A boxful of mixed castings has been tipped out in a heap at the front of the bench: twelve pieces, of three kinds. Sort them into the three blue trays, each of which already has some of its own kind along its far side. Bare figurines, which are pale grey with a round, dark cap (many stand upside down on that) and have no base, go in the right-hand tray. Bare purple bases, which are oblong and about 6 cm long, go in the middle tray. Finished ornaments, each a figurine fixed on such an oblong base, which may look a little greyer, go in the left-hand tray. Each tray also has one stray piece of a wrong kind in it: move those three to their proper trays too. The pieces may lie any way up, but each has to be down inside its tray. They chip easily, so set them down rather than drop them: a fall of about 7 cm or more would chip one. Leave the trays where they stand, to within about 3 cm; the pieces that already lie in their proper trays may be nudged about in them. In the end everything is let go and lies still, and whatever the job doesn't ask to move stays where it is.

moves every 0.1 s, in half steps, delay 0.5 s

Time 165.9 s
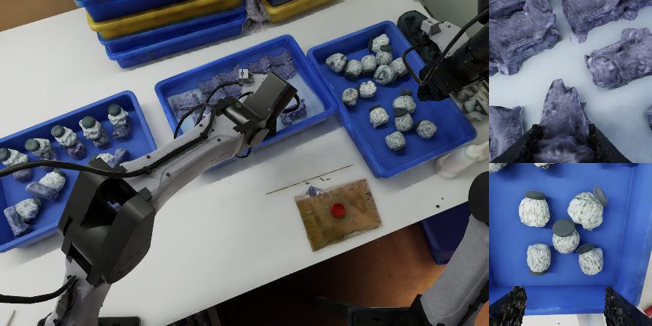C569 R593638342502599511589493544056 L501667343501583556600500499037

L482422469488498502500
L472384454482498501500
L453384445480498499500
L436388438480498495500
L422402436481498491500
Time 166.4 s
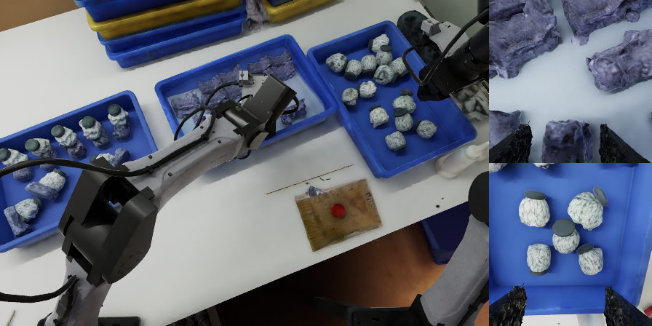C569 R593638342502599511589493544056 L500668343500582557600501499047

L410432435479498493500
L411456433477500495500
L417466432477504495500
L447468444483506494500
L451462447485506494500
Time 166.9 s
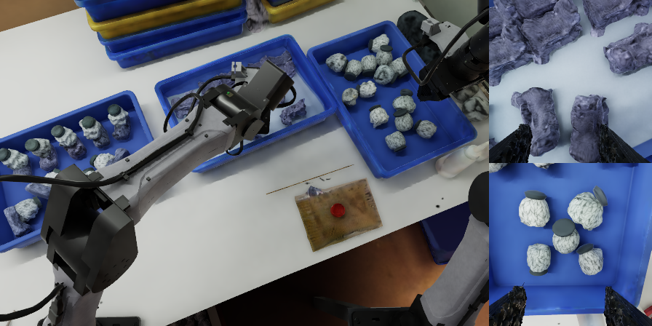C569 R593638342502599511589493544056 L492655337496586551600504500047

L447458446485506492500
L428460435481504493500
L443460447485504494500
L445458448485504492500
L444464442483506492500
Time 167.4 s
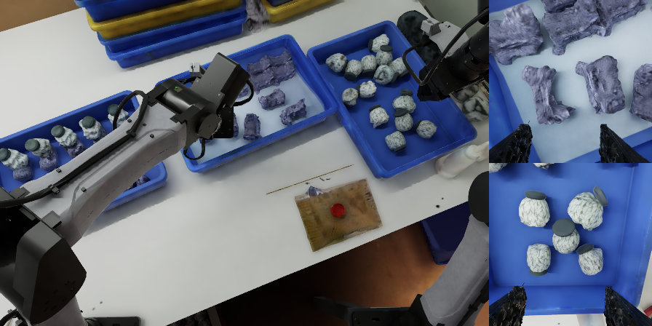C569 R593638342502599511589493544056 L476653330495591542600505502047

L429466429479506493500
L446466442483504494500
L450464442483506494500
L448468436481508491500
L434470426477508493500
